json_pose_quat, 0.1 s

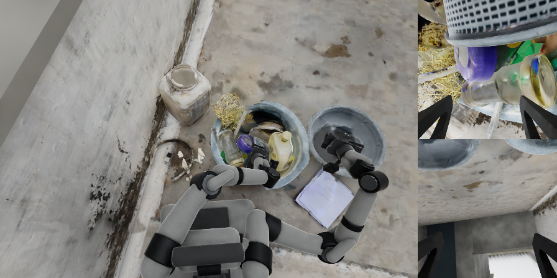R 364 -542 525, 74 -24 -63, 40 91 13, 89. L 390 -222 322, 56 15 -82, -79 41 -46, 69. Camera 61 -8 1404, 36 -2 -93, -7 -100 -1
{"right": {"position": [0.364, -0.542, 0.525], "rotation": [0.428, 0.215, 0.877, -0.031], "gripper": 0.089}, "left": {"position": [0.390, -0.222, 0.322], "rotation": [0.286, -0.536, 0.788, -0.100], "gripper": 0.069}}

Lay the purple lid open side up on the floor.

{"right": {"position": [0.364, -0.540, 0.524], "rotation": [0.425, 0.212, 0.879, -0.029], "gripper": 0.090}, "left": {"position": [0.394, -0.229, 0.317], "rotation": [0.288, -0.532, 0.790, -0.100]}}
